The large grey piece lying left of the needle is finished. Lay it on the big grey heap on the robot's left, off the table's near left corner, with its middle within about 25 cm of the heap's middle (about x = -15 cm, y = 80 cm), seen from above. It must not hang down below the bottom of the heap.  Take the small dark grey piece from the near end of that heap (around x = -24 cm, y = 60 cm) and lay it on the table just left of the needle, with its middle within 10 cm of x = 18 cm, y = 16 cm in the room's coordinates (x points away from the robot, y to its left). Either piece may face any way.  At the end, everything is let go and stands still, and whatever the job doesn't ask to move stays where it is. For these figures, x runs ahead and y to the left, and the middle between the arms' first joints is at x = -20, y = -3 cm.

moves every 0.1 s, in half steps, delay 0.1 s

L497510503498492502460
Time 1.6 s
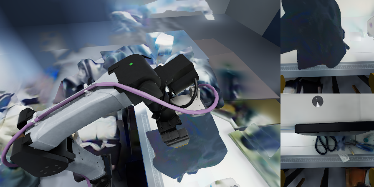C547 R542595208546588509516502401093 L526596309546588508516501401093

L494522509493484503460
L490540516489468504479
L488546526487456501500
L485544529488448499500
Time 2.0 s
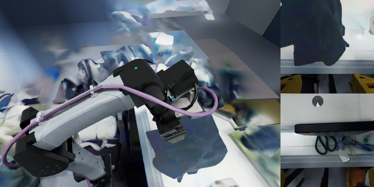C547 R542595208546588509516502401093 L525603310540591506525496403053

L484540533491446496500
L486538534491444494500
L486540534489442495500
L488540534489442495500
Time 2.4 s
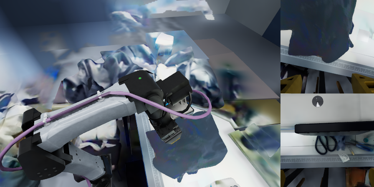C547 R542595208546588509516502401093 L522613313535593510549491413053

L488540534489442495500
L488542534490442498500
L486542534490442498500
L488542534490442498500
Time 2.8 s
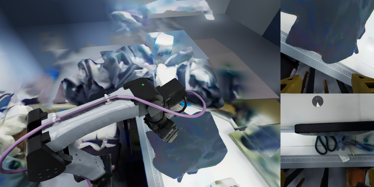C547 R542595208546588509516502401093 L520620317530595511568487428053

L487546532488442499500
L489544532488442499500
L489546530487442501500
L489548528487444503500
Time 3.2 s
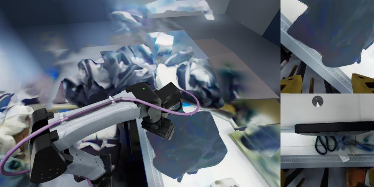C547 R542595208546588509516502401093 L518628321526596512584483449053

L488550526487444505500
L488546526487442505500
L488544524486442507500
L486542524486442507500
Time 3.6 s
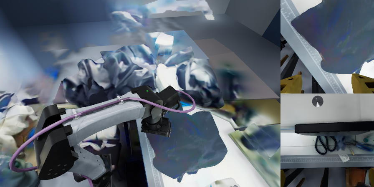C547 R542595208546588509516502401093 L516636324520597510596483477053

L485542521484442507500
L480558524486444507500
L478574526486448507500
L483562519488462506500
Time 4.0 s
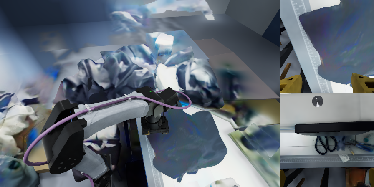C547 R542595208546588509516502401093 L515642327515599508599485501053

L488556518491468504500
L494548517494472501500
L490552516494474501500
L489550512491476502500
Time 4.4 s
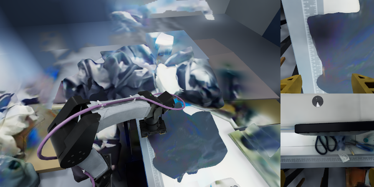C547 R542595208546588509516502401093 L513651330512599506598487517053

L492540508493480503500
L494530507494484501500
L493528503493486503500
L491526502493486503500
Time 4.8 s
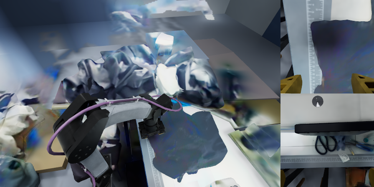C547 R542595208546588509516502401093 L512657332511599506596488525053

L490528498491484504500
L488526497491484504500
L489528495491484504500
L489522495491488502500
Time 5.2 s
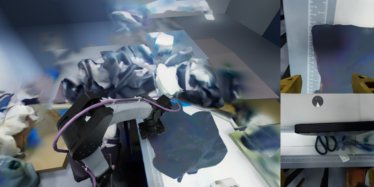C547 R542595208546588509516502401093 L512660333510599505595489530053

L491516494493490503500
L491512494493494503500
L492510492493494503500
L490510491493496505500
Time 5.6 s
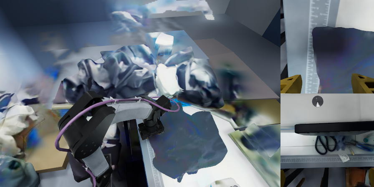C547 R542595208546588509516502401093 L512661333510599506594488533053

L490510490493496505500
L490508491493496505500
L494506492495498503500
L493502494
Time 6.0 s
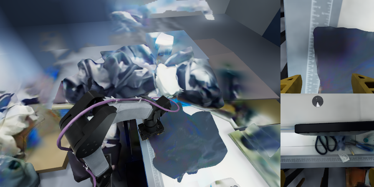C547 R542595208546588509516502401093 L512662333510599504593489535053

L495502495
L495500495
L495500495
L495500495
L497500497
hold
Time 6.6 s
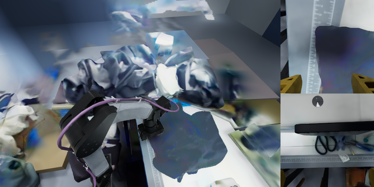C547 R542595208546588509516502401093 L511662332509600503593490535053

hold
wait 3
L502506502
L503512503
L505516503
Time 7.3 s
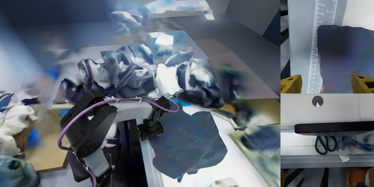C547 R542595208546588509516502401093 L511662332508600502593492535053

L507516506
L510516509
L512516509503500495500
L514518511506500493500
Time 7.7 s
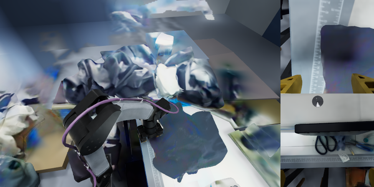C547 R542595208546588509516502401093 L510665331506600500593494535053

L514518511506500493500
L514518511506500493500
L514516511506500493500
L514518511506500493500
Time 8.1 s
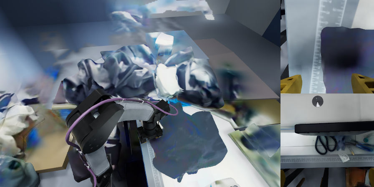C547 R542595208546588509516502401093 L510668331506600500593494535053

L514516511506500493500
L514518511506500493500
L514518511506500493500
L514518511506500493500
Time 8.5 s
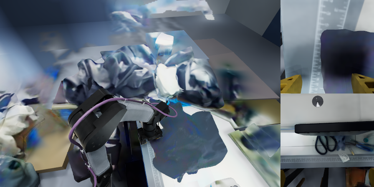C547 R542595208546588509516502401093 L510671331506600501593494535053

L514516511506500493500
L514516511506500493500
L512522509503500495500
L500500500500500500500
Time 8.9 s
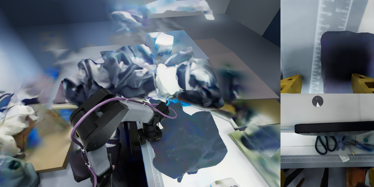C547 R542595208546588509516502401093 L510672331506600501593494535053

hold
L502498500
L502496502
L502496502
L502502502500500498484
L502506502500500498484
L502506502502500500460
L500506502502500500462
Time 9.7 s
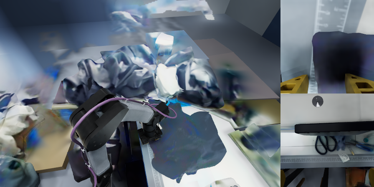C547 R542595208546588509516502401093 L511671331507600500593493535022

L500508502502500500478
L502508502502500500492
L501508504502500500492
L501508504502500500492
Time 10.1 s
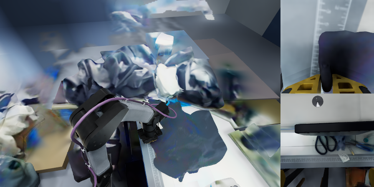C547 R542595208546588509516502401093 L511672331507600499593494535009

L503480507505498497492
L504454509505498495492
L507410514508494492492
L510366519510492490492
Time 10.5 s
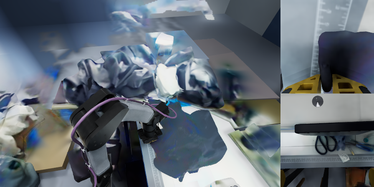C547 R542595208546588509516502401093 L510670330507600499593494536009

L515332526514490485492
L511324525514490485492
L499330514511488488492
L492338506506488491492
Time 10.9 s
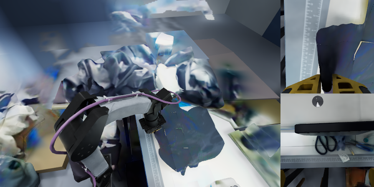C547 R542595208546588509516502401093 L515647336516598508591483538009

L491338504506488493492
L489336504508488492492
L487334501508490492492
L484338498508490492492
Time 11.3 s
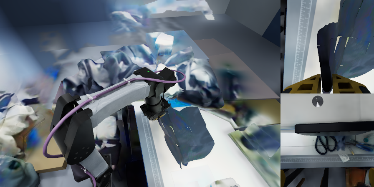C547 R542595208546588509516502401093 L517623339521597513588476542009

L481386494505492495492
L479444491500494502492
L478486487495496505492
L485490495
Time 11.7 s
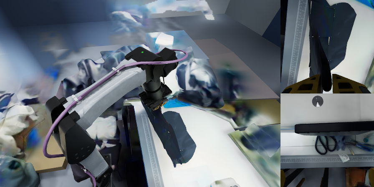C547 R542595208546588509516502401093 L516611339523596515586473543009

L492482500
L496480501
L498480502505498497492
L500480502505498497492
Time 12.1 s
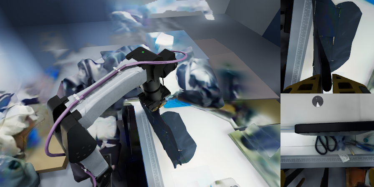C547 R542595208546588509516502401093 L515611339521597513586475545009

L500484502
L498490502
L498496500
L498496500
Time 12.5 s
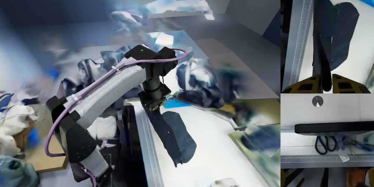C547 R542595208546588509516502401093 L515610339522597514585474545009

L498496502
L498496500
L500496500
L500496500
L500496500
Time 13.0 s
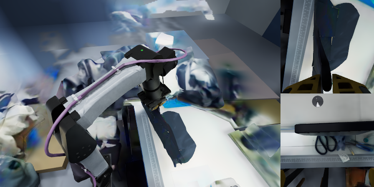C547 R542595208546588509516502401093 L515610339521597515585474545009

L500496498
hold
hold
hold
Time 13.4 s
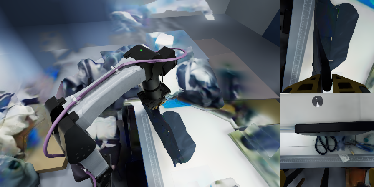C547 R542595208546588509516502401093 L515609339522596515585474545009

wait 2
L501480513508498494492
L501462525513496487492
L502428546523492479492
L500406562531488470492
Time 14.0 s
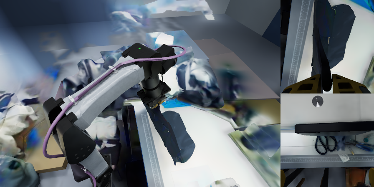C547 R542595208546588509516502401093 L515605341525595520583468546009

L504392573537486465492
L508390576541488464492
L513386579541488464492
L516384584543490463492
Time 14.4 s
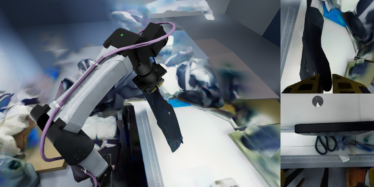C547 R542595208546588509516502401093 L513588350537585538572448545009

L517380588546488461492
L520382591544488459492
L520386595544490459492
L518386601547490457492
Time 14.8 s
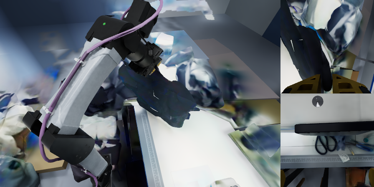C547 R542595208546588509516502401093 L511571360545568558558429539009

L515392608547490457492
L512394609549492456492
L504394618550490458492
L496398624552490461492
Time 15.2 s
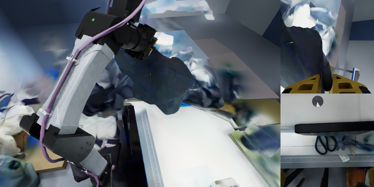C547 R542595208546588509516502401093 L508558373548547574542414528009

L489418621545488471492
L488438616540488478492
L485448611534488485492
L492454588529492488492
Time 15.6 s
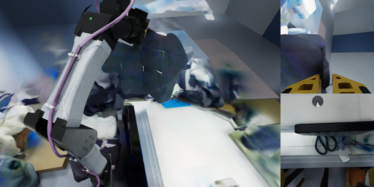C547 R542595208546588509516502401093 L502550387543531585531407519009

L483454586529490488492
L472450586533488489492
L460444594538486488492
L469450583533490489492
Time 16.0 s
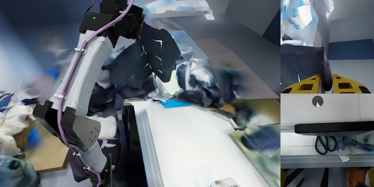C547 R542595208546588509516502401093 L497548397537525589527405515009

L469454583533490491492
L465456584533488491492
L455454592537486492492
L464458578532488493492
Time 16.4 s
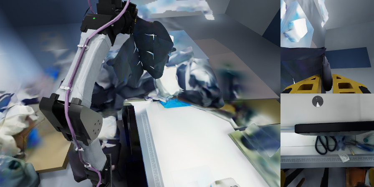C547 R542595208546588509516502401093 L490547408531518593524403510009

L462460579534488493492
L459460583535486491492
L449458591539482492492
L458462579534484493492
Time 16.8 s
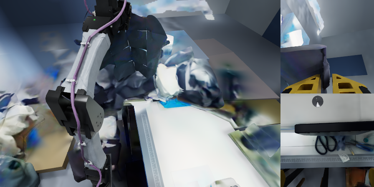C547 R542595208546588509516502401093 L483547418524510597521402505009

L458470579534484493492
L457472581539482492492
L449472589543478493492
L454474576538482494492
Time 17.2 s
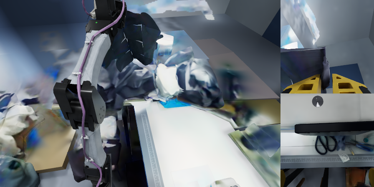C547 R542595208546588509516502401093 L477548428515502599519402499009

L457486574532484495492
L458488575530488496492
L455490580530488496492
L463492565525490497492
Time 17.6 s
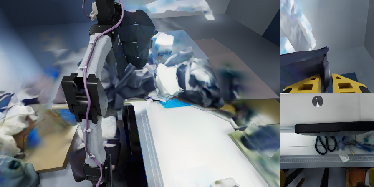C547 R542595208546588509516502401093 L471550439508496600518402494009

L469512565519492498492
L472524568515496499492
L473530574515498499492
L475530564513498499492
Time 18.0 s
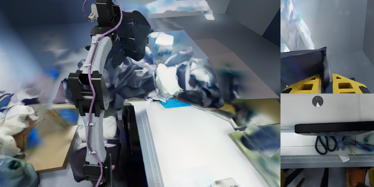C547 R542595208546588509516502401093 L467554447504494600517402493009

L479548565508500500492
L485570568
L487586575502500500492
L489576565
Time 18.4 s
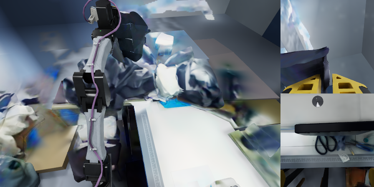C547 R542595208546588509516502401093 L463561454502494600517402494009

L491576559503502503492
L490570555506502501492
L487576557506500501492
L490572551506500501492
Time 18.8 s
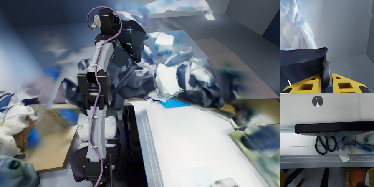C547 R542595208546588509516502401093 L463571461501497600517401497009

L491584549503500503492
L490582545503500503492
L490586543505500503492
L489578539505502503492
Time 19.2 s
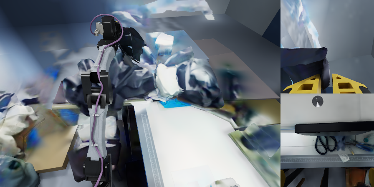C547 R542595208546588509516502401093 L463582465501501600517401501009

L490596537495502503492
L488608534487502503492
L489618532481502502492
L489610528481502502492
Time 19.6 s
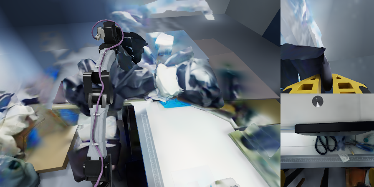C547 R542595208546588509516502401093 L462591468500506600517402506009

L490622524475502503492
L491630521471502502492
L493646521467502503492
L494628519473502502492
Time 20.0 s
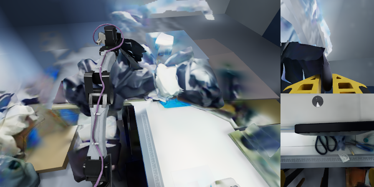C547 R542595208546588509516502401093 L461603469500519598517403518009

L495628513473502502492
L494624509471502502492
L494628507471504502492
L494622507473504500492
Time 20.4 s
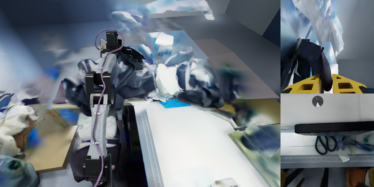C547 R542595208546588509516502401093 L461615468500532595517407532009

L494618507475504501492
L492608506477502501492
L494596507482502500492
L494586507484502500492
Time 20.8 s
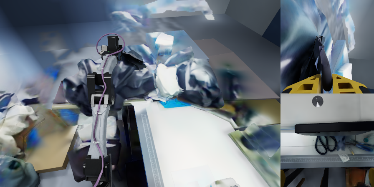C547 R542595208546588509516502401093 L461625467500543590517411542009

L494580507486504499492
L494576509488504499492
L494578509488504499492
L494578509490502500492
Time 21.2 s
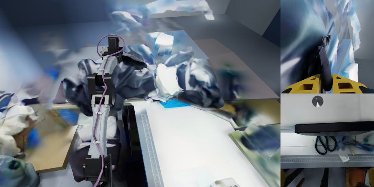C547 R542595208546588509516502401093 L461629466500547588518413546009

L494578509490502500492
L494578507490502500492
L494576507490504500492
L496572509490504500492
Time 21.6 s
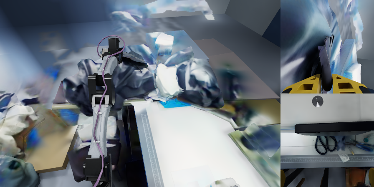C547 R542595208546588509516502401093 L461631466500549587518414548009

L496570509492504500492
L494566509494502501492
L494562509494502499492
L494562509494504499492
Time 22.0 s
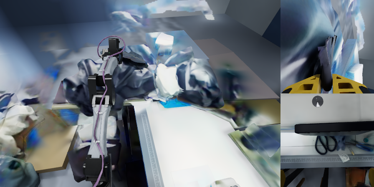C547 R542595208546588509516502401093 L461632466500550587518415549009

L496558509494502499492
L496540507
L499510506
L501484504506502501492
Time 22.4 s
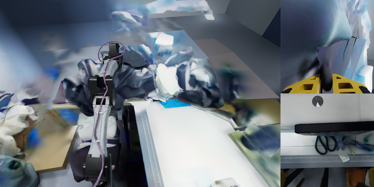C547 R542595208546588509516502401093 L460643466500555584517418554009

L503476505508502502492
L502480502
L500484500
L500488498
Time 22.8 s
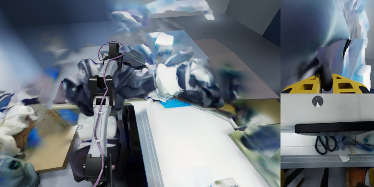C547 R542595208546588509516502401093 L460641467501552585518416551009

L500490498
L500488498
L500486498
L500486498
